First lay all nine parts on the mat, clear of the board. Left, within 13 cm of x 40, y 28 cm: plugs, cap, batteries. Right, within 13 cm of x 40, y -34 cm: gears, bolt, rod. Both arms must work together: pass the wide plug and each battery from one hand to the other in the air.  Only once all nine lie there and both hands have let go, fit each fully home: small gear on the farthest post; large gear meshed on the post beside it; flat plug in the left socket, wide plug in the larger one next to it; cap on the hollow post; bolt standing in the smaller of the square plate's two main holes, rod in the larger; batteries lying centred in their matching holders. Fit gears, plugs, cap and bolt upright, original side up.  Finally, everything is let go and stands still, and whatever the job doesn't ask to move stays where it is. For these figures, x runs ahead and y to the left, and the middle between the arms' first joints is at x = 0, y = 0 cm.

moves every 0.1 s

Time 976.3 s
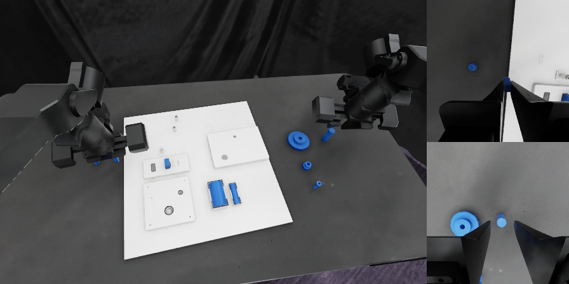C558 R586618337502598521599500489034 L443622313495598520596499526006

L580504490500506500494
L552503490500504500494
L521501495
L503500499
hold
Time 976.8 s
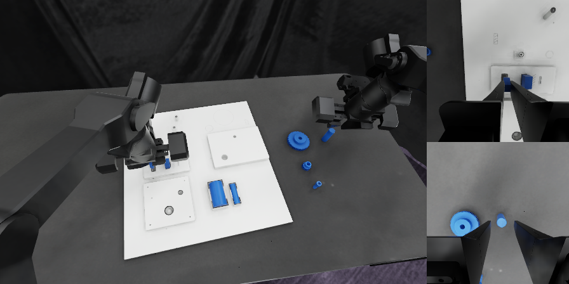C558 R586618337502598521599500489034 L465623310496598521598500521006

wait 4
L500502500
L500503500
L500504500
L500505500
L499504500
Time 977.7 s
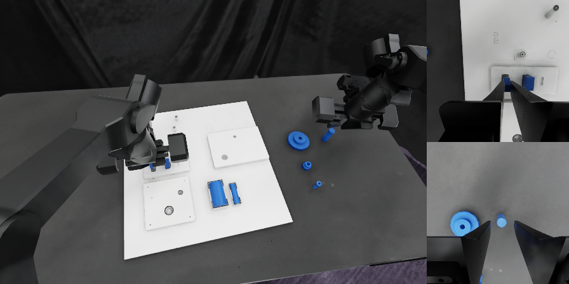C558 R586618337502598521599500489034 L465625310496598521598500521006

L500503500
L500503500
L500504500
L500504500
L500503500
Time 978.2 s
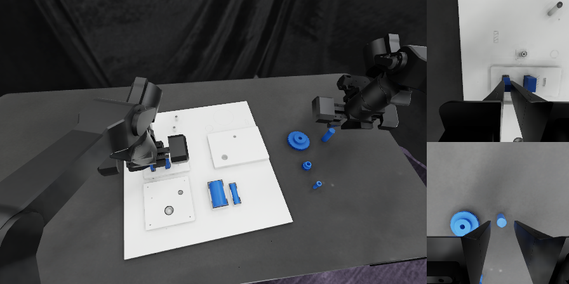C558 R586618337502598521599500489034 L465626310496598521598500521006

L500502500
L500504500
L500505500
L500504500
L500503500
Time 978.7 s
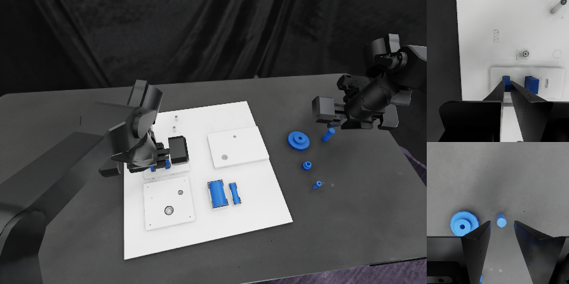C558 R586618337502598521599500489034 L465628310496598521598500521006

L500504500
L500503500
L500504500
L500503500
L500504500
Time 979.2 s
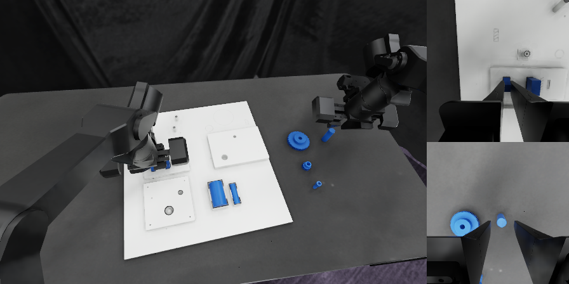C558 R586618337502598521599500489034 L465629310496598521598500521006

L500503500
L500500500
hold
hold
hold
